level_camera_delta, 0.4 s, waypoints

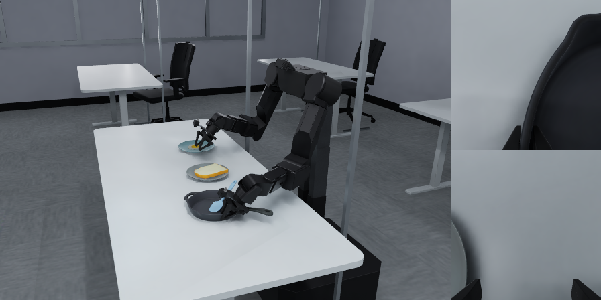R -137 702 1984, -61 76 -21, -37 -4 93, 59. L -9 774 1382, -64 77 -5, -41 -28 87, 7. Camera 796, 0 34 94, 100 0 0

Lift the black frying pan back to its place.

R498498506500502499501 L501500498496501499514
